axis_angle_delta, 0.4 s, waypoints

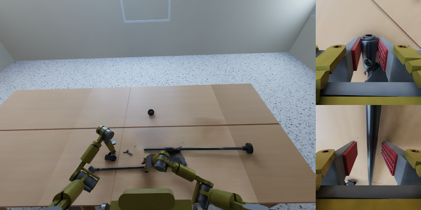R 434 104 28, 17 47 -87, -98 -2 -20, 39. L 569 370 28, 7 2 -100, -76 -64 -7, 24. Camera -71 -44 1213, 70 2 -71, -1 -100 -3

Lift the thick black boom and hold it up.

right position: 0.0 0.3 -0.3; rotation: 0.57 -0.81 0.15 0.5; gripper: 0.0
left position: 0.0 0.0 0.0; rotation: 0.23 -0.49 0.84 0.1; gripper: 0.0
